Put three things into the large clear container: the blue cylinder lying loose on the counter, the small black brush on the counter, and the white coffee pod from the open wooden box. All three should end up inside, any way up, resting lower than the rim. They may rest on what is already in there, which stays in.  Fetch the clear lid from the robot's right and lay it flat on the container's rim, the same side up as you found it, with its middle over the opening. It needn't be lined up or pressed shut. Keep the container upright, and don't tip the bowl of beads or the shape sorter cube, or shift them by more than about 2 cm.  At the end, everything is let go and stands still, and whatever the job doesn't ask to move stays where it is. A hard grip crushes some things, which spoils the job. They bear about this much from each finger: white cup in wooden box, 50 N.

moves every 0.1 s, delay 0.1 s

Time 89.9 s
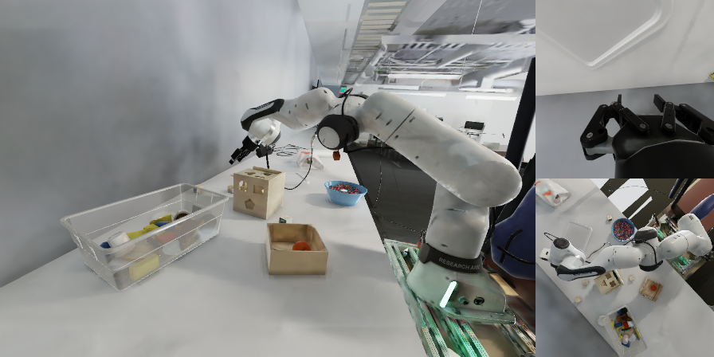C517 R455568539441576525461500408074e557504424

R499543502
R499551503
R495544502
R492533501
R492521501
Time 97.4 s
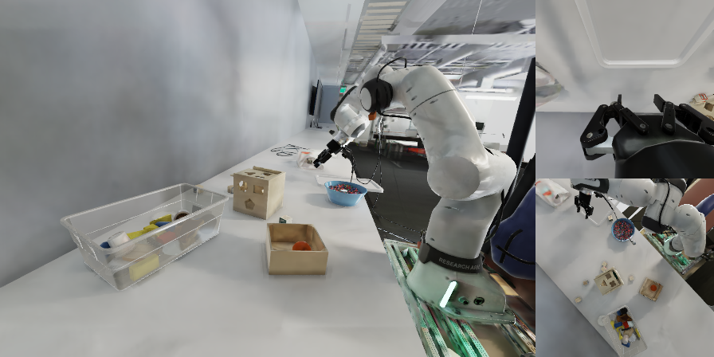C517 R564569554436577506489499401074e596477437

R499501502
R500501502
R500501502
R500501502
R500501502
R500501502
R500501502
R500501502
R500501502
R512502493499504502480
R524502484498508504480
R525501482497508504484
R527497476496514508494
R526491473495518512500
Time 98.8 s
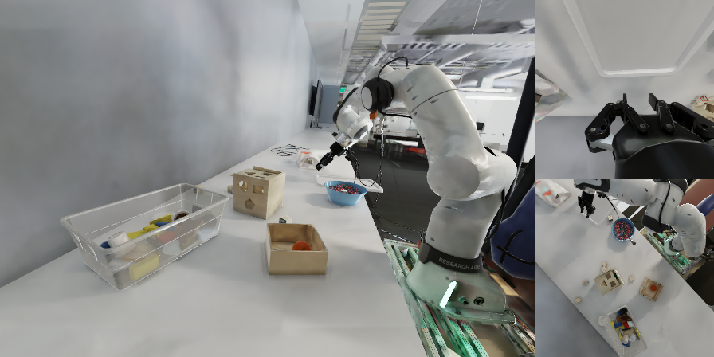C517 R570572552437577508484497401054e597476436

R527490469494522514500
R528489466492524516500
R529489465491525517500
R528489464491525517500
R528489465490525518500
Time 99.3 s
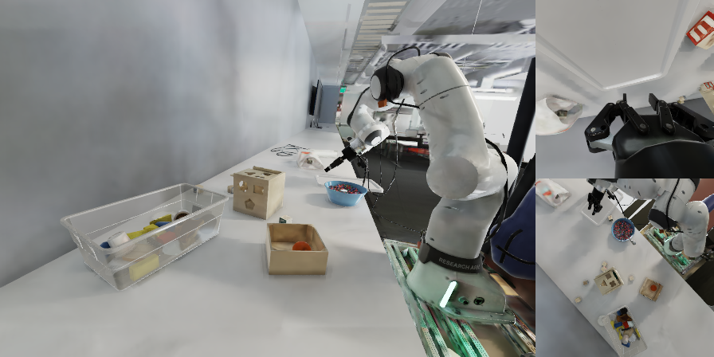C517 R581573545430569519461485409054e602469431

R527488465490524518500
R527488466490524519500
R527488467490523519500
R527487467490522520500
R526487467490522521500
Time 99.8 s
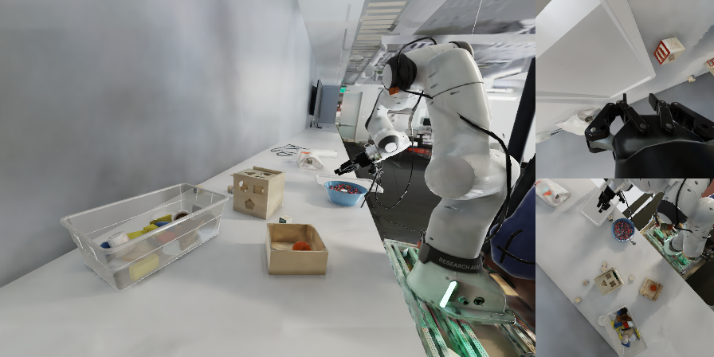C517 R593573536426559531442466426054e608463426

R525486468490521522500
R526485468491520523500
R526485469491519524500
R527485470491519524500
R527485471490519525500
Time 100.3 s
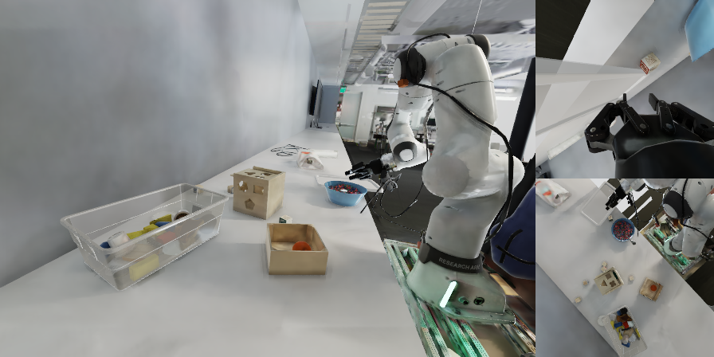C517 R604574527423547542436444447054e614460423

R527485472490518525500
R527484472491517525500
R527485473491517526500
R528486474491516526500
R528488475491516526500
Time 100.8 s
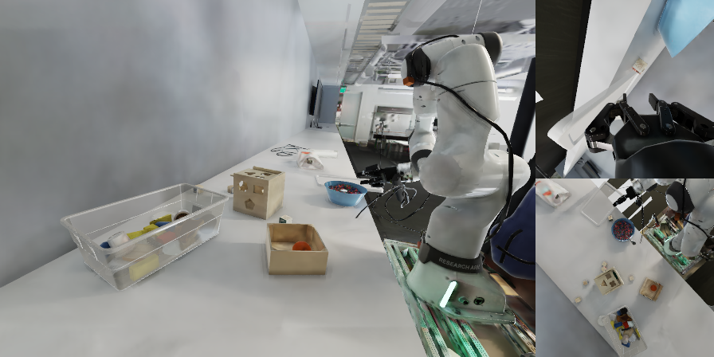C517 R615573518421533552446422469054e620460423

R529493477491515526500
R530497479491514526500
R530505481491513527500
R530511483490513527500
R523521490490512527500
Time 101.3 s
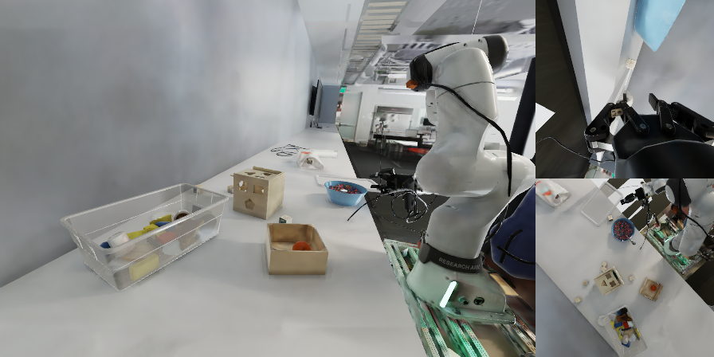C517 R626573509423517561469406487054e626462426

R516528497491511527500
R506534509493509524500
R501535517495506519500
R501526519497503513500
R499514525499502508500
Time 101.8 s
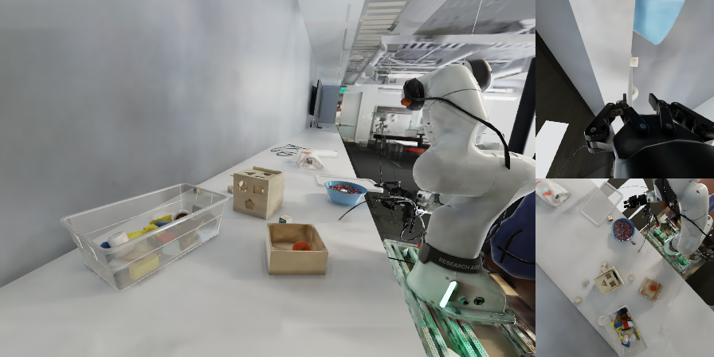C517 R629585507427504569494400500054e631474438

R500502527500502505500
R500495528501502504500
R500492526501502503500
R501494522
R501497519
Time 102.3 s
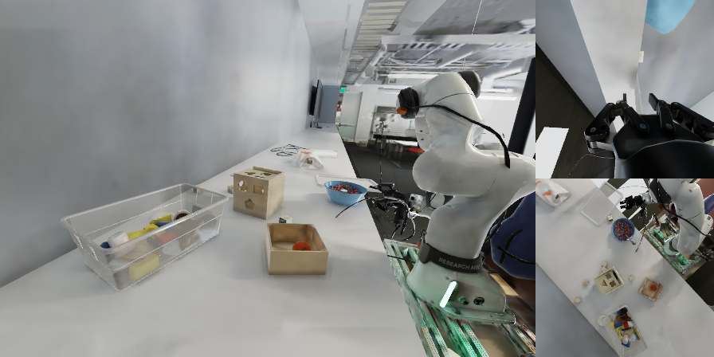C517 R627588514427501568499400500054e631480442

R501499517
R500500516
R500500515
R500500515
R501499512
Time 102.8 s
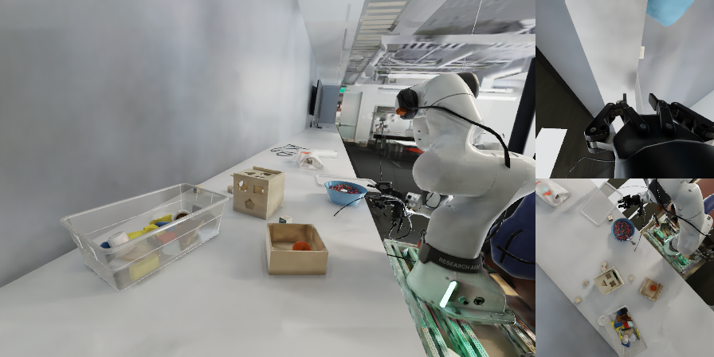C517 R626588518427500568500400500054e631481443

R502499510
R503499508
R504499507
R504499507
R504499507
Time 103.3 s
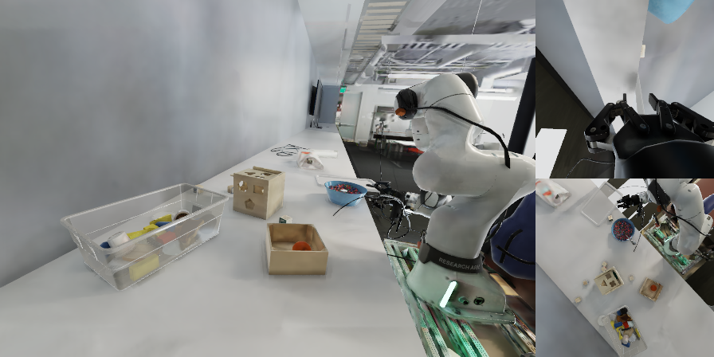C517 R626588520427500569500400500054e630481443

R503499505
R501499503
hold
hold
hold
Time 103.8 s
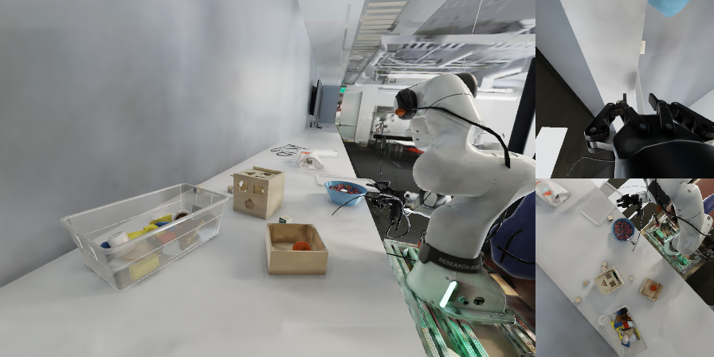C517 R626588521428500570500400501054e630481443

hold
hold
R501500499500500500460
R501500499500500500460
R501500499500500500460
R501500499500500500460
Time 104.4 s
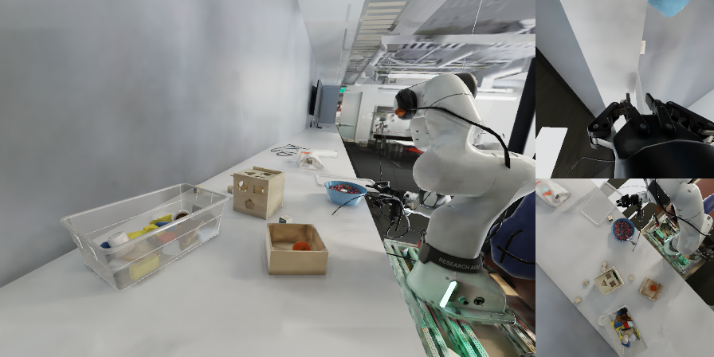C517 R626588521428500570500400501036e630481443

R501500499500500500469
R500500499500500500479
R500500499500500500487
R499500499500500500487
R499500499500500500487
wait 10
R499481499
R499462499
R495440499500499500490
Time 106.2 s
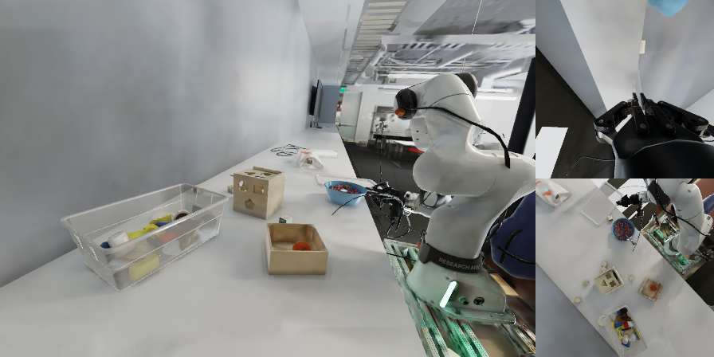C517 R627587521428500570500400501013e629480442

R492422500500498500490
R483413498500495500490
R485430496500496500490
R480433494500495500490
R470439492500494500490
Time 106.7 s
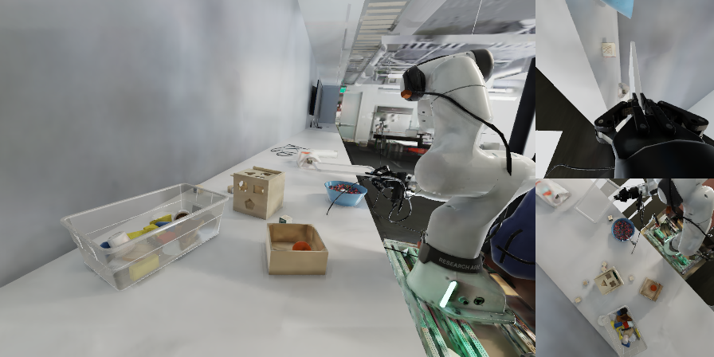C517 R623566523426501567500400501013e626466431

R460438491499492500490
R454445492499491500490
R452452492500491500490
R454460492500492500490
R455471491500492500490
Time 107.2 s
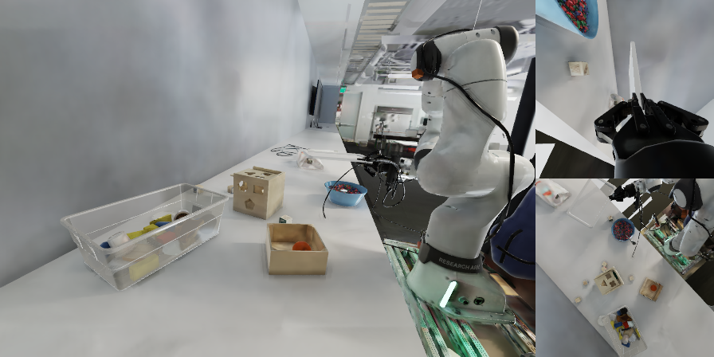C517 R608550522420501560500400502013e623456417

R454477492500492500490
R453481492500492499490
R452483492500492499490
R452483491500493499490
R452482490500493500490
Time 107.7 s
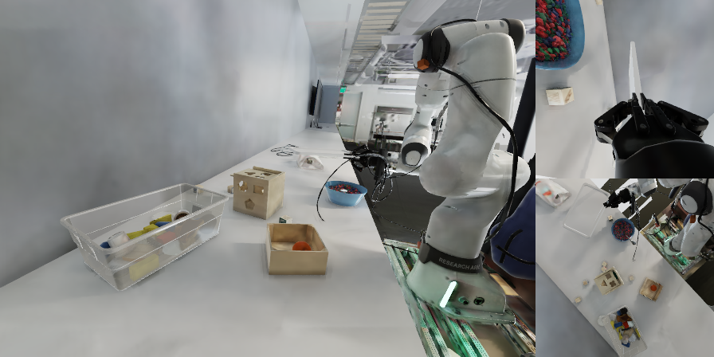C517 R590545519414502551499400503013e620453411

R454482488500493500490
R455481486501494501490
R456481485501494501490
R456481483501494501490
R457481482501495501490
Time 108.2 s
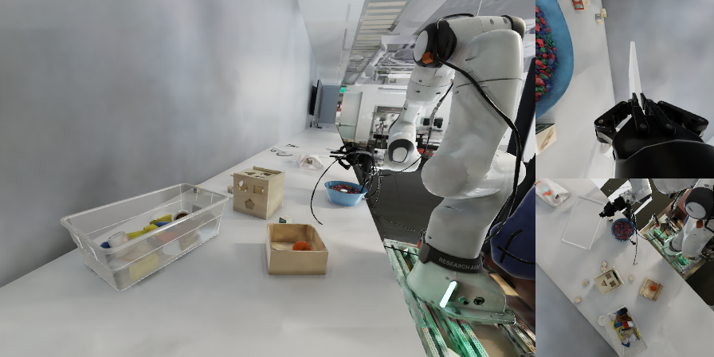C517 R572544514409503542498400504013e617452408

R458481481500495501490
R459481478500495501490
R459481476500494501490
R460481475501494501490
R461482474501495501490
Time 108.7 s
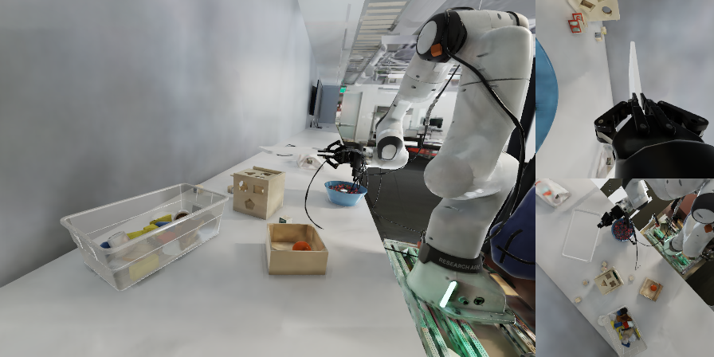C517 R555542506406504533497400505013e615450404

R462482473501495501490
R463482472501495500490
R464482470501495500490
R465481469501495501490
R465481468501494501490
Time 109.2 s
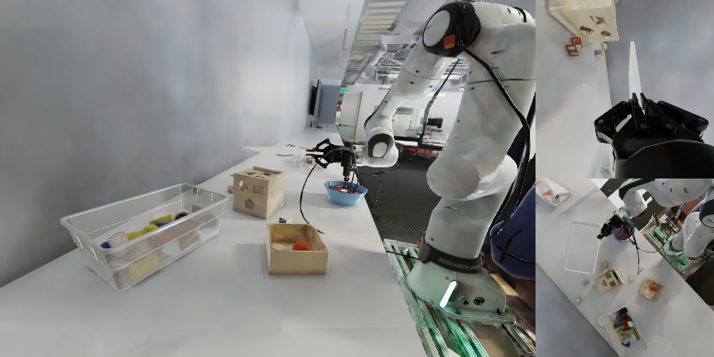C517 R540540495403505525496400505013e614449399

R466482467501494501490
R467483467501494501490
R467483466500495501490
R468483466500495501490
R468482465500495501490
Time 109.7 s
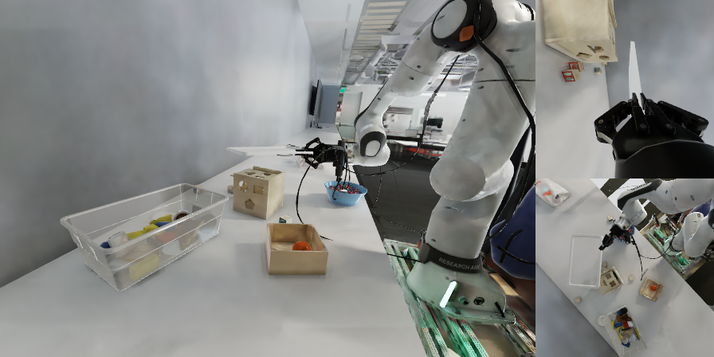C517 R527539482401505515496400505013e614447394

R469482465501494501490
R469482464501494501490
R469482464501494501490
R469483464500495501490
R470483464500495501490
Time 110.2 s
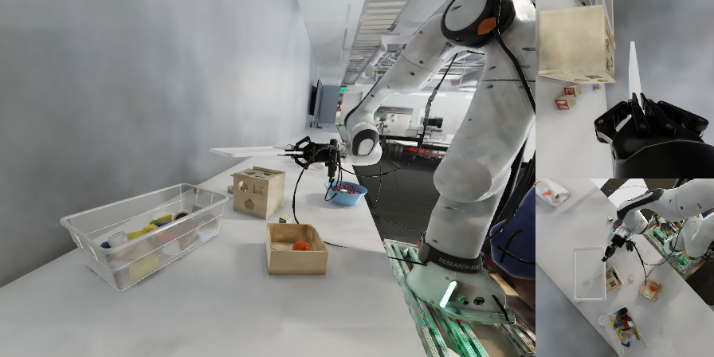C517 R514537468400505506495400505013e614447390

R470482463500494501490
R471482463500494501490
R472482463501494501490
R472482462501494501490
R472483462500494501490
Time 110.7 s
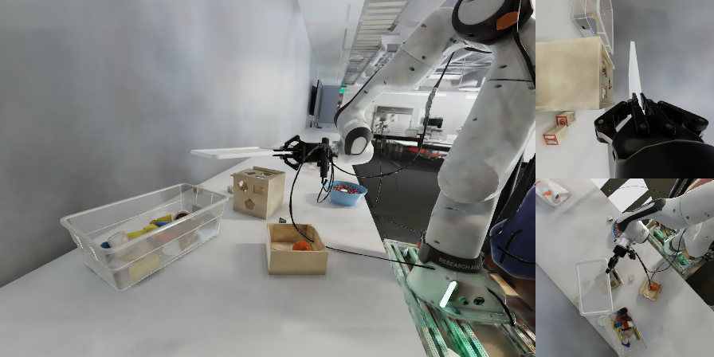C517 R503536454400506497494400506013e614446386

R473482461500494501490
R473482461500494501490
R474482461500495501490
R475482460500495501490
R476482460500494501490
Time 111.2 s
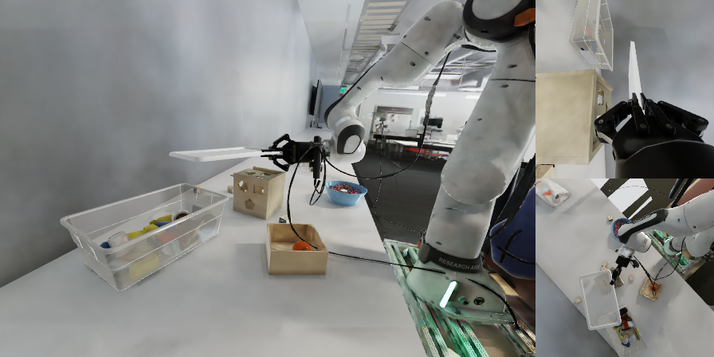C517 R492534438401506487493400506013e614446383

R477482459500494501490
R478482459500494501490
R478482459500494501490
R478481459500494501490
R479481458500494501490
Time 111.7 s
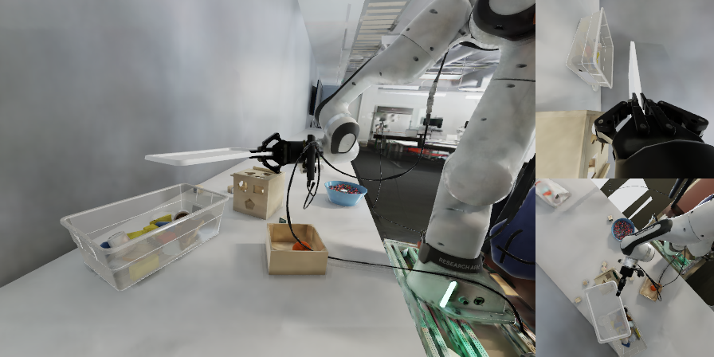C517 R484533422403506478492400506013e614446381

R479480458500494501490
R479480458501494501490
R480481458501495501490
R479482458500495501490
R480483457500495501490
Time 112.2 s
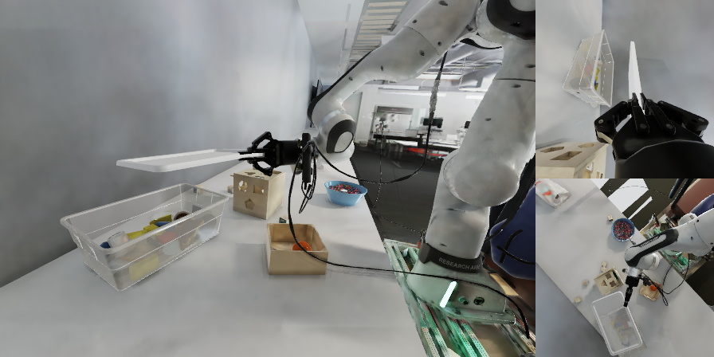C517 R478531404405507469491401506013e614446378

R479488458500495501490
R479492458500496501490
R479496459500497501490
R479507463
R479517468
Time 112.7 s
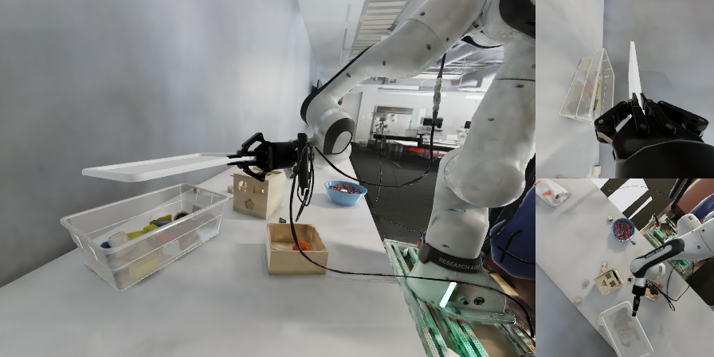C517 R473531387407507463490401507013e613446377

R479524474502500502490
R481520484502500502490
R483519492502500503490
R484514498502500504490
R485511500502500504490
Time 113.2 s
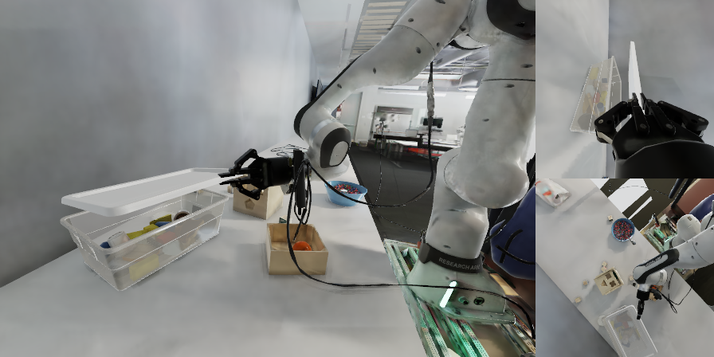C517 R471541377408509462488401507013e606446378

R486509500501500504490
R487506500501500504490
R487503501501500505490
R487501501501501505490
R487500502501501505490
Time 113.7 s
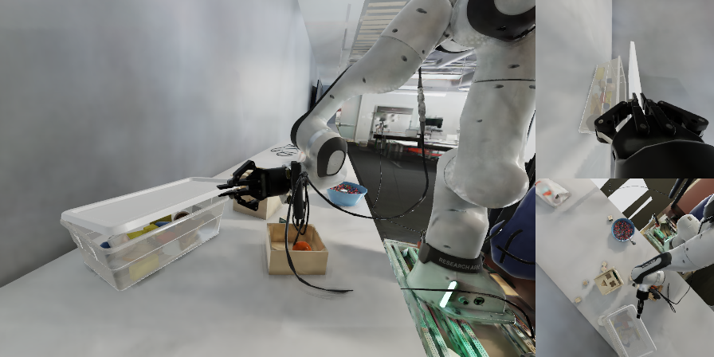C517 R470548376408509462488401507013e600448381

R488500502501501504490
R488499501501500504490
R488496501501500504490
R488493502501500505490
R488491502502500505490
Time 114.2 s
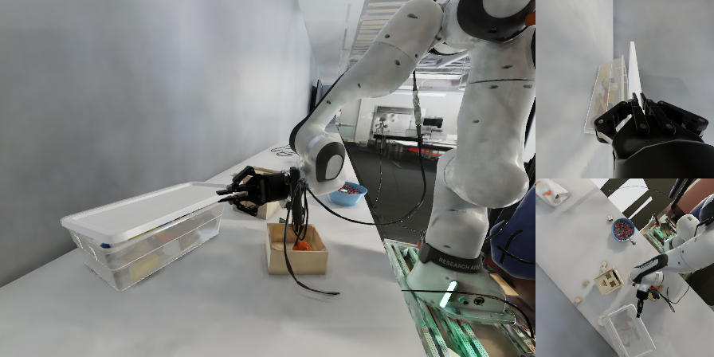C517 R470551376408509462487401507013e597449382

R489490502502500505490
R489489503501500504490
R489489503501500504490
R491491503501501504490
R494495502
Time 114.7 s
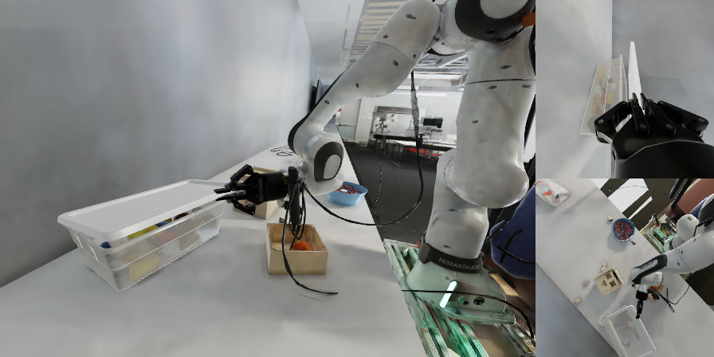C517 R468549376408507462490401506013e597449382

R497499501
hold
hold
hold
hold
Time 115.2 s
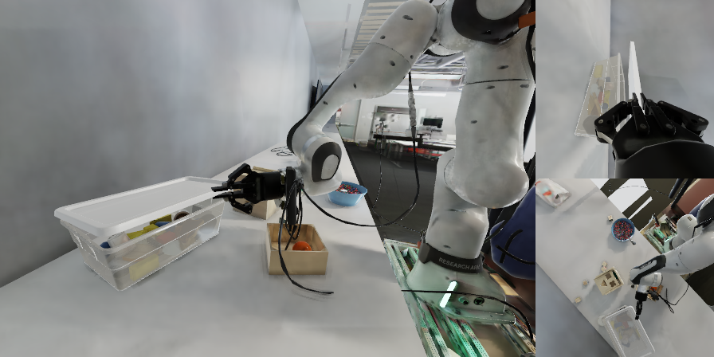C517 R467549377407506463492400505013e595449383

hold
R501501501
R501503501
R501505501
R500507501
R500509501
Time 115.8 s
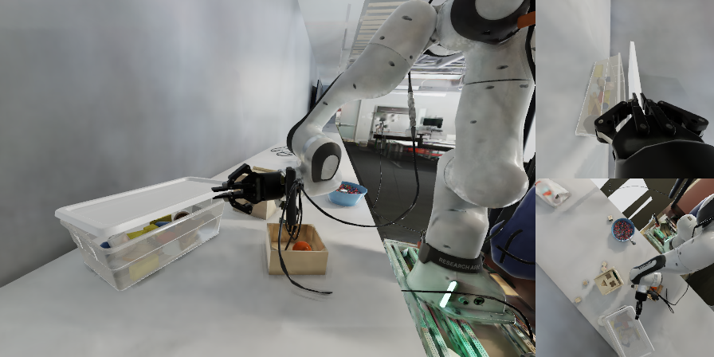C517 R467549377407506463492400505013e595449383

R500510501
R499509501
R499510502
R498510502
R499508502
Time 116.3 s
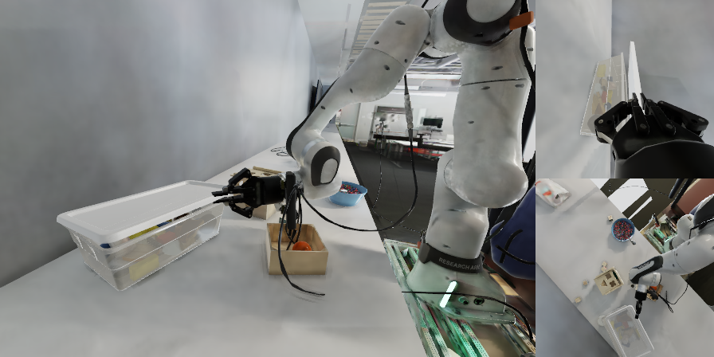C517 R467552377407506463492400505013e593450384

R499506502
R499504502
R499502501
hold
hold
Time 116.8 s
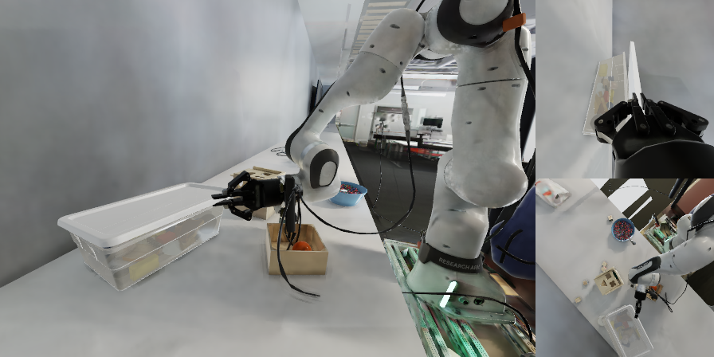C517 R467554377407506463492400505013e591451385

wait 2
R500501501500500499540
R500502501500500499540
R500502500500500499540
R500503499500500498540
R498504497500499498540
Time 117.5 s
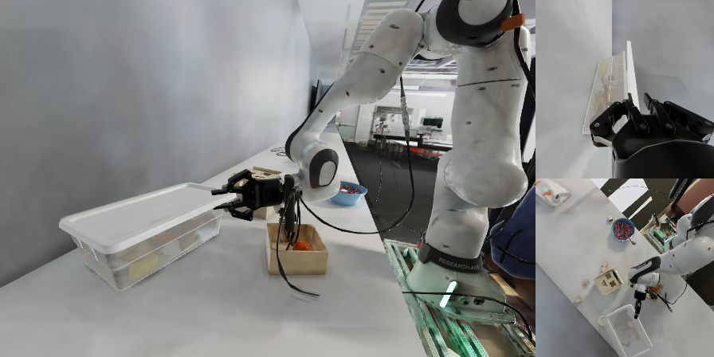C517 R466554378407505464492400505037e591451385

R497505497501499498537
R496504497501499498528
R496504497501500498518
R497504497501500498509
R498505497
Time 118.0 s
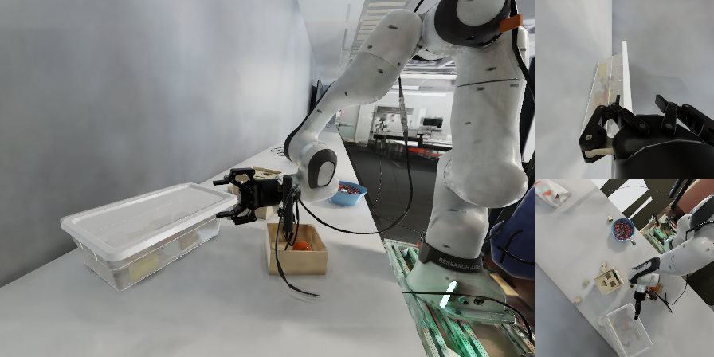C517 R465554377407505463492400506080e590451386

R504505500
R510505503
R524502509
R537499512
R545495513
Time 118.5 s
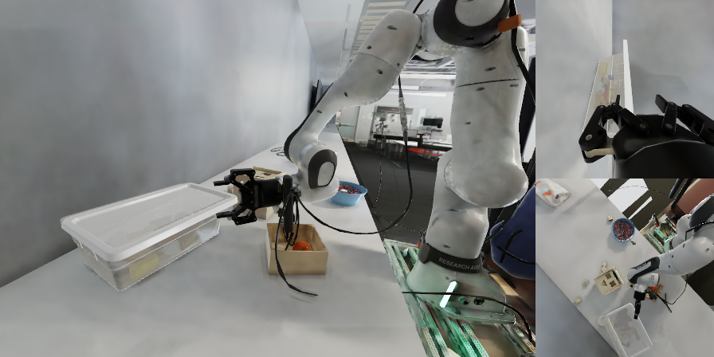C517 R466555379407506464491401505080e591451386

R539491509
R536468506
R532448503
R527452500
R523465499
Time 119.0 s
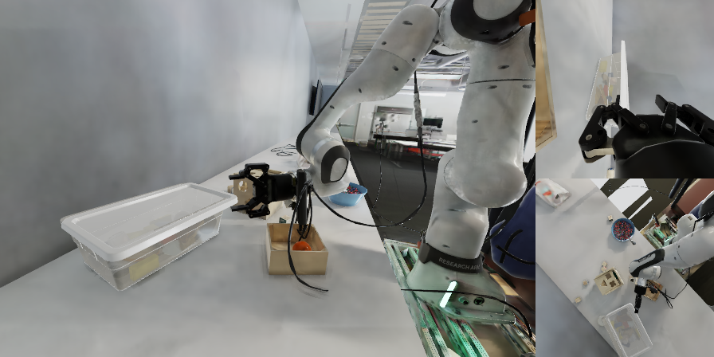C517 R475549383407506464492400505080e599448383

R520482498500499497500
R517496497499499496500
R514502497499499496500
R512504498499499496500
R509501499
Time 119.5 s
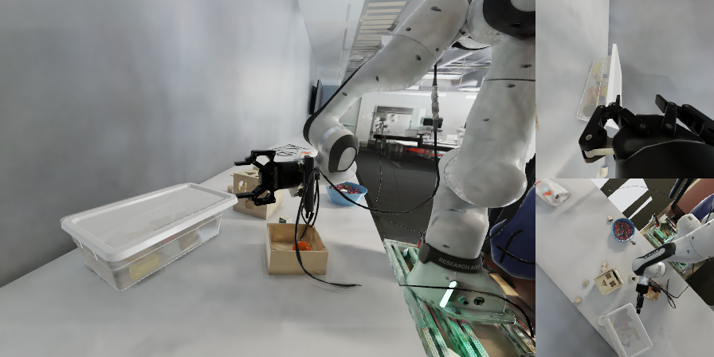C517 R478543383407506464492400505080e608446379

R506498500
R503496501
R502497500
hold
hold
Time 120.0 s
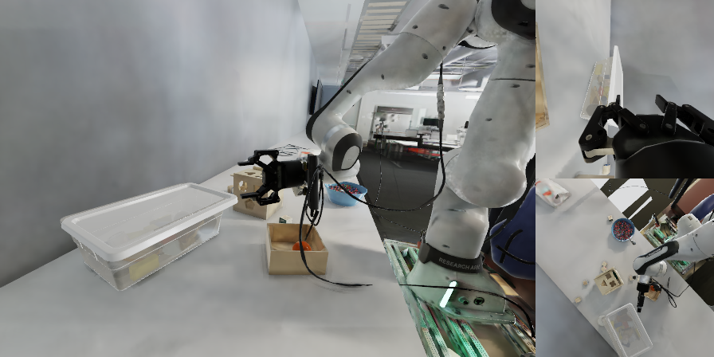C517 R480542383407508463490401505080e611446378

R499502499
R498502500
R498502500
R498501500
R498501499
R498502499
R498501500
R498501500
R498501501
R498501501
R498501501
R498501500
R498500500
